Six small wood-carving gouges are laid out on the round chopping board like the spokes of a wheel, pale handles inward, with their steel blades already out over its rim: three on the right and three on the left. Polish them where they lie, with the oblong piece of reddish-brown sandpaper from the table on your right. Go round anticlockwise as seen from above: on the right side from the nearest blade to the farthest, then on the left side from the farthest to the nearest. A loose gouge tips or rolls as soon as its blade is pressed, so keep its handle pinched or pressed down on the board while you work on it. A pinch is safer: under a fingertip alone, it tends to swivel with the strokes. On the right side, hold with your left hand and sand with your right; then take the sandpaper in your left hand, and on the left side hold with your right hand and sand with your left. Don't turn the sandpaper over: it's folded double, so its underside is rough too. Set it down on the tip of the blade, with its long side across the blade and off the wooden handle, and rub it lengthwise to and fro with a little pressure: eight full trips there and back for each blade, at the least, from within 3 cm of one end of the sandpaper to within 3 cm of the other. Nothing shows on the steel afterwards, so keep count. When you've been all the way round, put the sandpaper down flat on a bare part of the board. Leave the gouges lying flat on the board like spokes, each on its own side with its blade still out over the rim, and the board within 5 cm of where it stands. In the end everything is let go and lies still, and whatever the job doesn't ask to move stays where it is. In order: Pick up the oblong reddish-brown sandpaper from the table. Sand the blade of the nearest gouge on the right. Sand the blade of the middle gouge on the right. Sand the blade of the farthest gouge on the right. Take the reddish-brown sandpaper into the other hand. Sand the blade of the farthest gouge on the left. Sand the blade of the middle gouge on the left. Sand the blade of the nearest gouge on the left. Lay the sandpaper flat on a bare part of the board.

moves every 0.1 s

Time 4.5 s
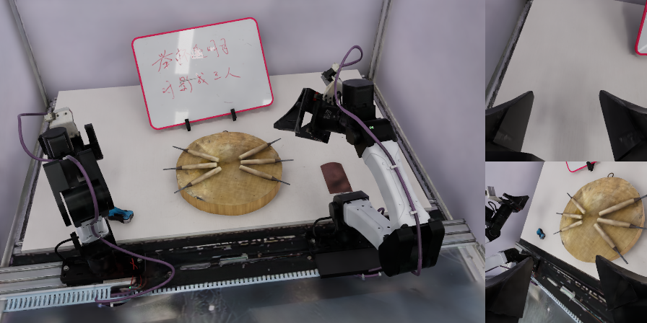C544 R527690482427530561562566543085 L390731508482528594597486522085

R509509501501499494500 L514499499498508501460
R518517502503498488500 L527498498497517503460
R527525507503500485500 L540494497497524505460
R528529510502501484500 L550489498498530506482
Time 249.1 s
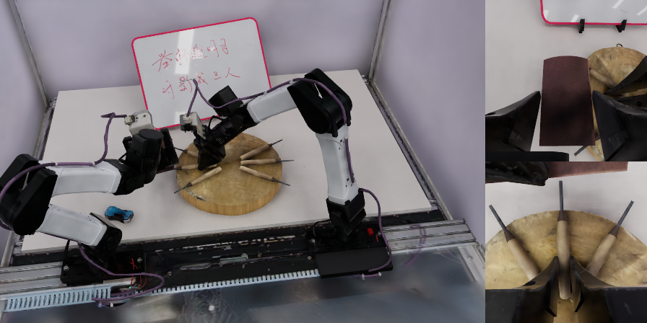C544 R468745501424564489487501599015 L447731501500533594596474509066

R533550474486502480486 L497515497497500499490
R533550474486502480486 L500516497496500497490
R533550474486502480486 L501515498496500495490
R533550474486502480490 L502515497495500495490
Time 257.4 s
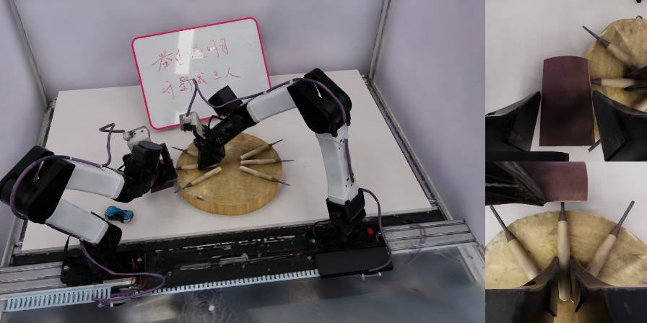C544 R468744501424564489487502599015 L446746499503544590594469512066

R533550475488501481490 L506476552518503499490
R533550475488501481490 L505472554519504499490
R533550475488501481490 L504471552518503500490
R533550475488501481490 L504484530511503500490
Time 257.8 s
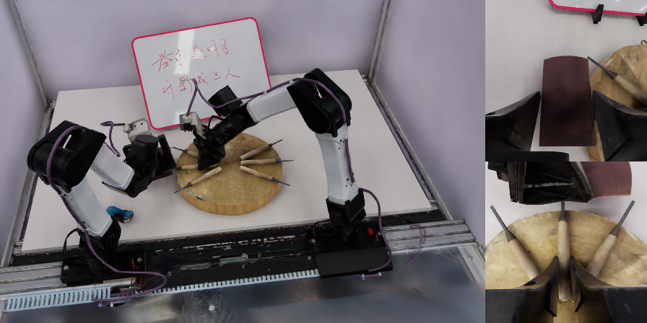C544 R468744501424564489487502599015 L444746512500537593594469512066

R533550475488501481490 L505497507503502501490
R533550475488501481490 L504503494498502501490
R533550475488501481490 L501507479494500501490
R533550475488501481490 L500511465490500502490
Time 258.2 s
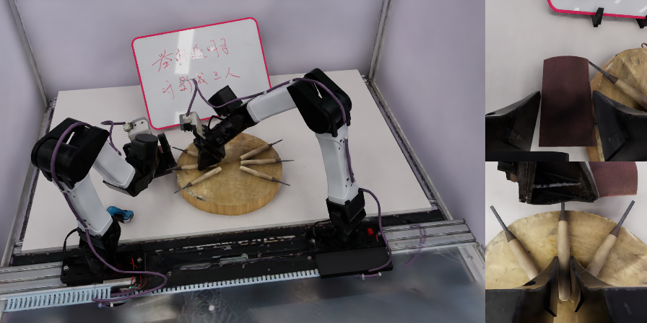C544 R468744501424564489487502599015 L444746512501537593594469512066

R533550475488501481490 L499513455488499502490
R533550475488501481490 L502509452487499502490
R533550475488501481490 L504504452487499501490
R533550475488501480490 L503502460488499501490
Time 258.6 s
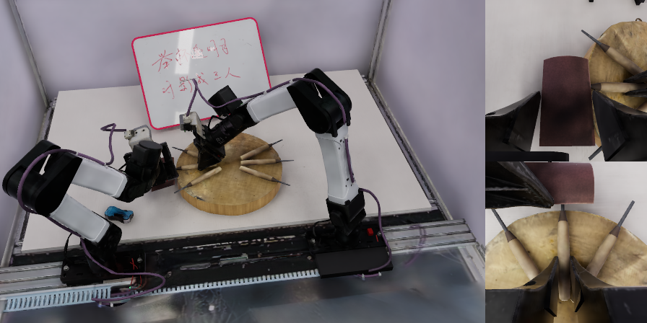C544 R468744501424564489487502599015 L448745498505544589594468510066

R533550475488501481490 L500498480495499501490
R533550475488501481490 L497495500502499500490
R533550475488501481490 L500489522508500500490
R533550475488501481490 L503484537513501499490
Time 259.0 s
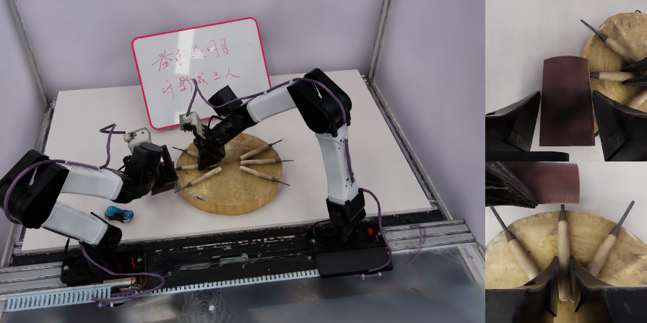C544 R468744501424564489487502599015 L447745497504546589594468512066

R533550475488501481490 L506480546516503499490
R533550475488501481490 L506476552518504499490
R533550475488501481490 L505472554519504499490
R533550475488501480490 L504471552519503499490
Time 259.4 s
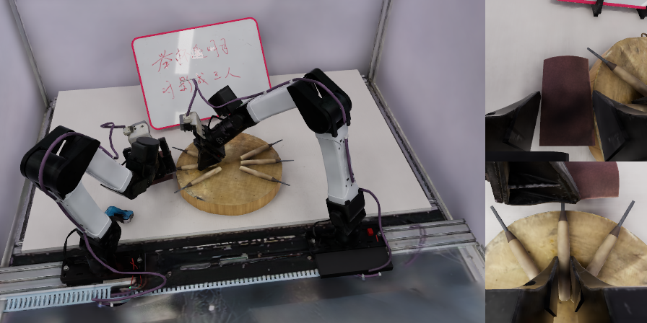C544 R468744501424564489487502599015 L444747509501539592594469512066

R533550475488501481490 L504483530511503500490
R533550475488501481490 L505497507503502501490
R533550475488501481490 L504503494498502501490
R533550475488501481490 L502507480494500501490
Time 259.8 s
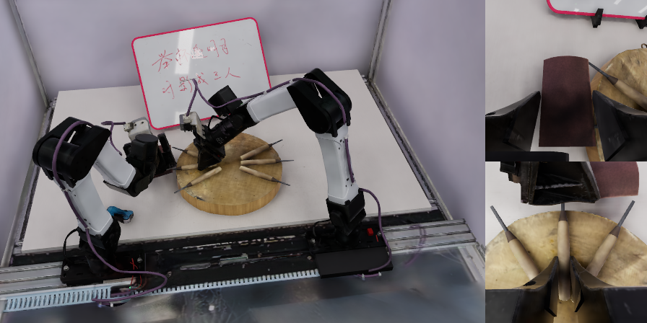C544 R468744501424564489487502599015 L444746513500536593595469511066

R533550475488501480490 L500510465491500502490
R533550475488501481490 L498513455488499502490
R533550475488501481490 L501509451487499502490
R533550475488501481490 L504504453486499501490
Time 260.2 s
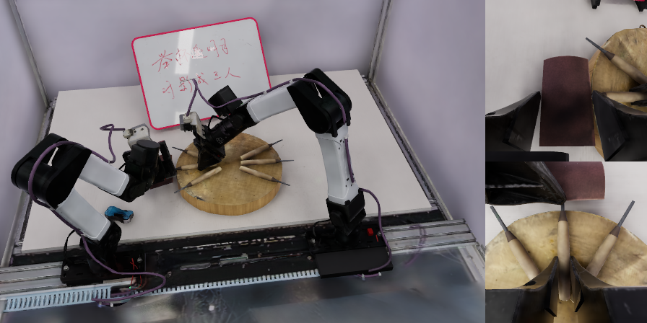C544 R468744501424564489487502599015 L446746502503543590594469511066

R533550475488501480490 L504502460488499501490
R533550475488501480490 L501484477494496500490
R533550475488501481490 L500465494500494499490
R533550475488501481490 L499470503502495500490
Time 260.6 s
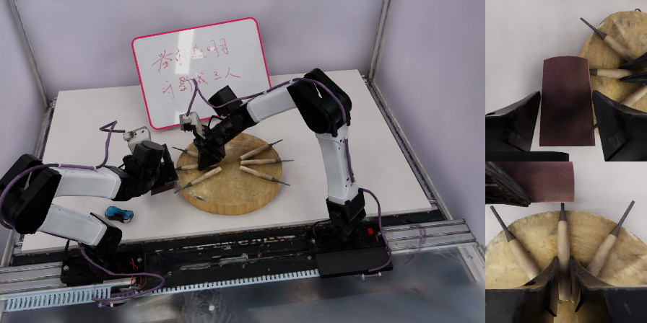C544 R468744501424564489487502599015 L448742494504547588594468513066

R533550475488501481490 L498481506503497500490
R533550475488501480490 L494500504501499502490
R533550475488501481490 L494506503
R533550475488501481490 L494506504
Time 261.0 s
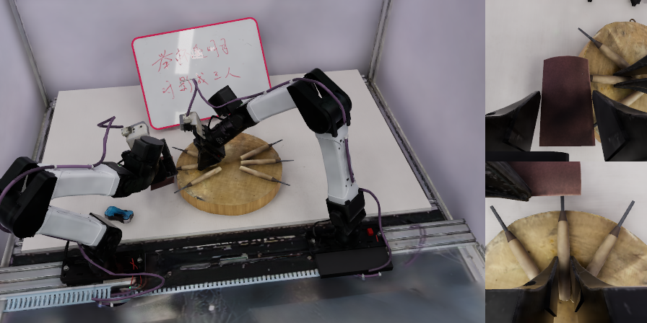C544 R468744501424564489487502599015 L447740495502547588594468515066

R533550475488501481490 L497504505
R533550475488501480490 L499501506502502500490
R533550475488501480490 L500500505503502499490
R533550475488501481490 L502498504503502499490
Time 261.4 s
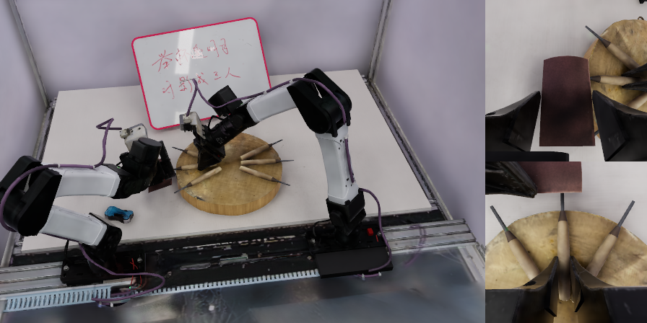C544 R468744501424564489487502599015 L446743495502548588594468516066

R533550475488501481490 L503496504503502499490
R533550475488501480490 L503495504503502500490
R533550475488501481490 L503495504503502500490
R533550475488501481490 L502495504503502500490
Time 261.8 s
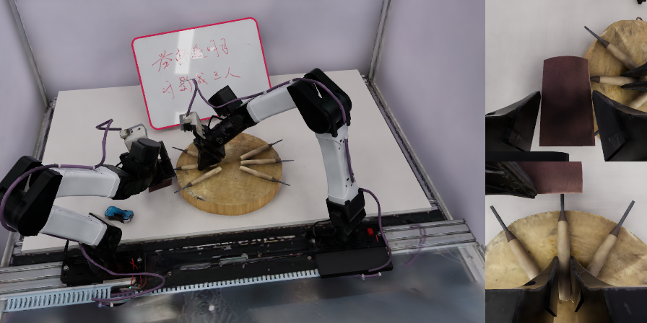C544 R468744501424564489487502599015 L446742496503547588594468514066

R533550475488501481490 L502496503
R533550475488501481490 L501498502
R533550475488501480490
R533550475488501480490
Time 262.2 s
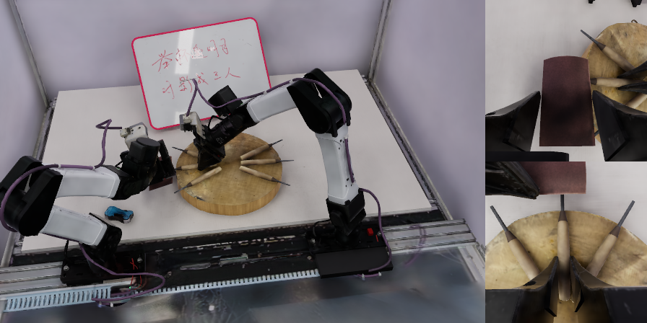C544 R468744501424564489487502599015 L446741497504545589594467512066

R533550475488501481490
R533550475488501481490
R533550475488501481490
R533550475488501481490 L502505499497500497490
R533550475488501481490 L504510499495500493490
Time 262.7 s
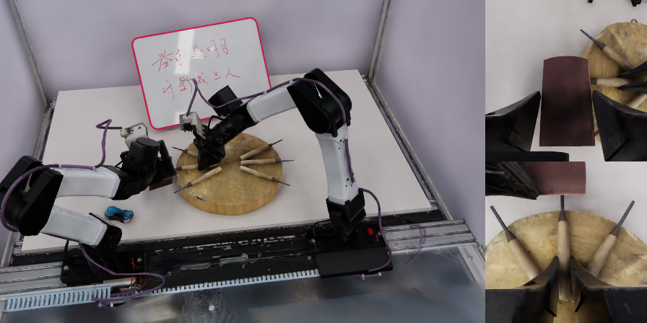C544 R468744501424564489487502599015 L446742497504546589594467512066

R533550475488501480490 L504514495494500494490
R533550475488501480490 L504515491494500496490
R533550475488501481490 L504508494498501498490
R533550475488501481490 L504503500500502498490
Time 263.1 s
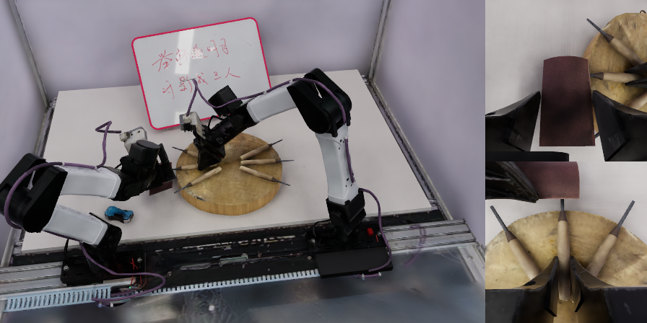C544 R468744501424564489487502599015 L446746495505550587593466514066

R533550475488501480490 L505497516507503498490
R533550475488501481490 L506493532513504498490
R533550475488501481490 L506490539516504498490
R533550475488501481490 L505483545518503499490
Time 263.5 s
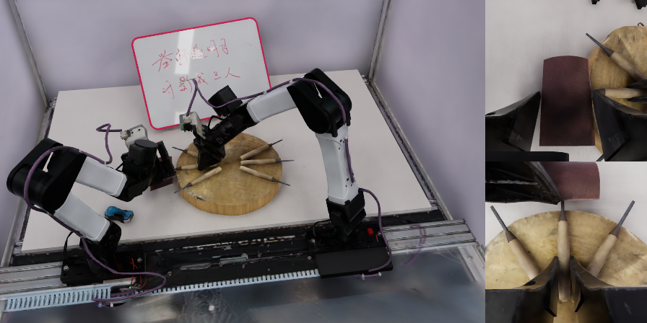C544 R468744501424564489487502599015 L446747503505543590593465512066

R533550475488501480490 L506478546519503499490
R533550475488501480490 L505475547519502499490
R533550475488501480490 L506475537516502499490
R533550475488501481490 L506488516507502499490
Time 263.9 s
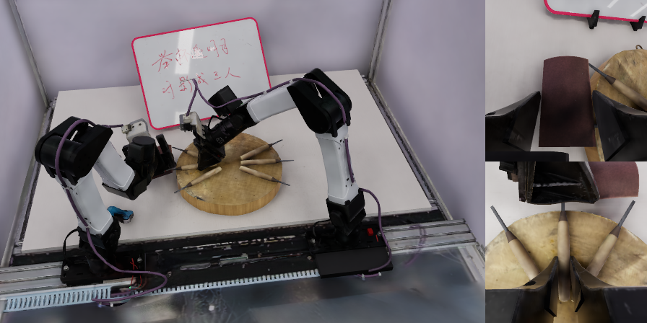C544 R468744501424564489487503599015 L444746514504533594593465509066

R533550475488501481490 L504501496499501499490
R533550475488501480490 L501514485492500500490
R533550475488501480490 L499518471487499501490
R533550475488501481490 L498520459482498501490
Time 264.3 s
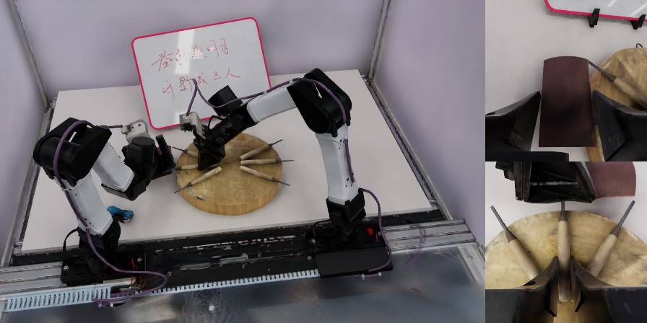C544 R468744501424564489487503599015 L444747511504535594593465509066

R533550475488501481490 L498523449479498501490
R533550475488501481490 L500517446478498501490
R533550475488501480490 L500510446478497501490
R533550475488501480490 L500508454480497502490
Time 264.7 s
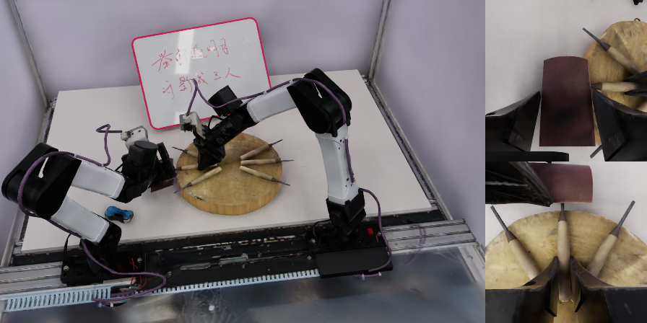C544 R468744501424564489487502599015 L447746498508546588593464511066

R533550475488501481490 L499504476489498501490
R533550475488501481490 L498501498498499501490
R533550475488501480490 L498496520507500500490
R533550475488501480490 L501493534513502500490
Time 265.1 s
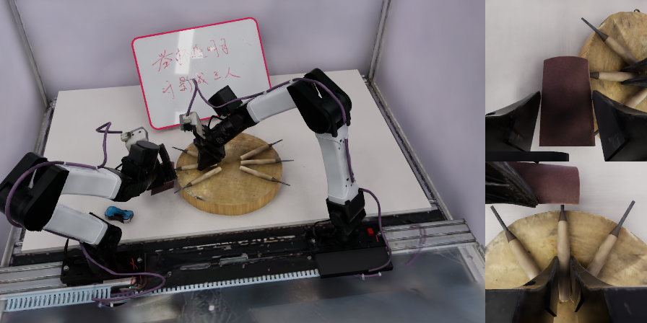C544 R468744501424564489487502599015 L447746497507548587593464512066

R533550475488501481490 L503490540517503499490
R533550475488501481490 L505482545519503499490
R533550475488501480490 L506478545519503499490
R533550475488501480490 L504475548520502499490
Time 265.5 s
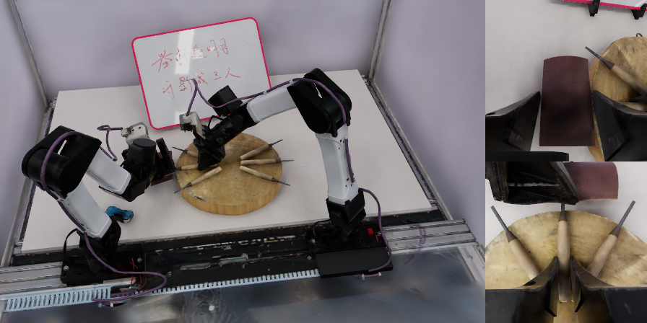C544 R468744501424564489487503599015 L445747509504537593593465510066

R533550476488501481490 L506475538516502498490
R533550476488501481490 L506487517507502499490
R533550475488501480490 L505500496499501499490
R533550476488501480490 L501513485493500500490
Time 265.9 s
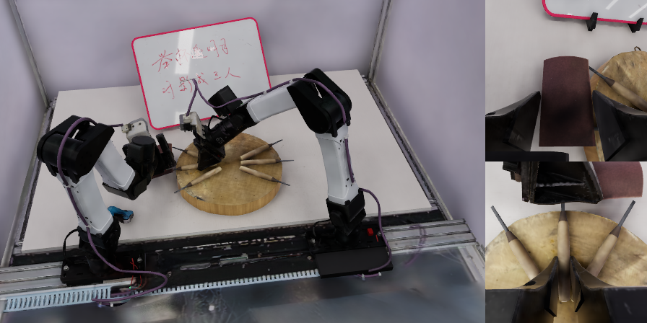C544 R468744501424564489487503599015 L444746514504533594593465508066

R533550476488501481490 L499518471487498501490
R533550475488501480490 L499520458483498501490
R533550475488501480490 L499522449479498502490
R533550476488501481490 L500516446478498501490
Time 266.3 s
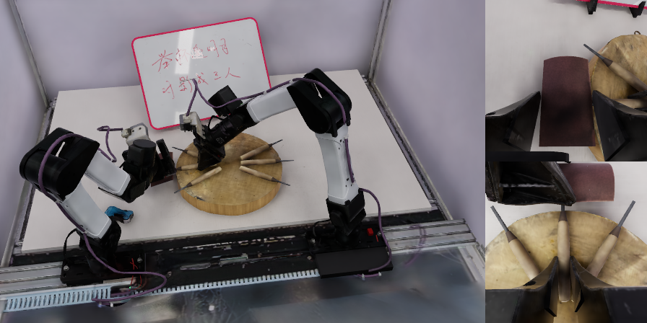C544 R468744501424564489487503599015 L446747505506540591593465510066

R533550476488501481490 L500510446477497501490
R533550475488501480490 L499508455480497502490
R533550475488501480490 L499504477489498501490
R533550476488501480490 L498501498498499501490
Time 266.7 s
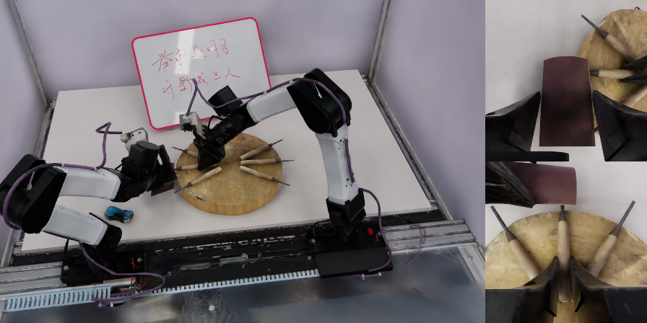C544 R468744501424564489487503599015 L448746495508549587592464512066

R533550476488501480490 L499496520507500500490
R533550475488501481490 L501492534513502499490
R533550475488501480490 L503489540517503499490
R533550475488501480490 L504482544519503499490
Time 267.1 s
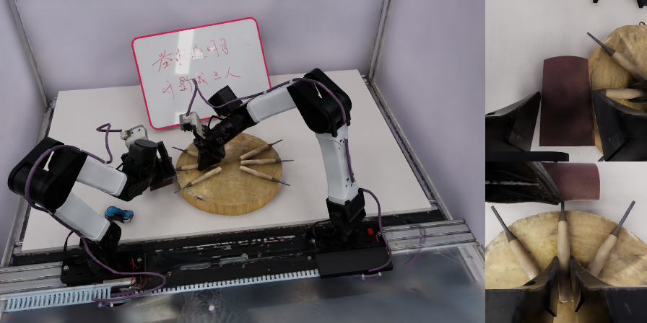C544 R468744501424564489487503599015 L446747503505543590593465512066

R533550476488501480490 L506478545520503499490
R533550476488501480490 L504475548520502499490
R533550476488501480490 L505475538516502499490
R533550476488501480490 L506487517507501499490
